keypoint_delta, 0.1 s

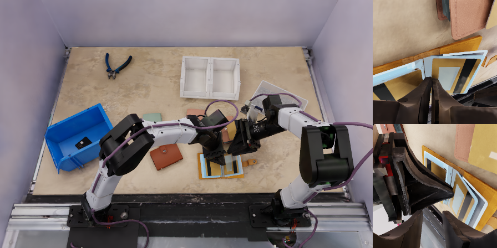R 165 884 375, -77 63 -5, 63 78 6, 25. L 133 941 357, 46 89 1, 89 -46 4, 0. Camera 959, 0 88 48, 100 0 0

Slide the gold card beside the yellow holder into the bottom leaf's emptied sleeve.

R505511500511515498509505497 L500503499496502501496502501
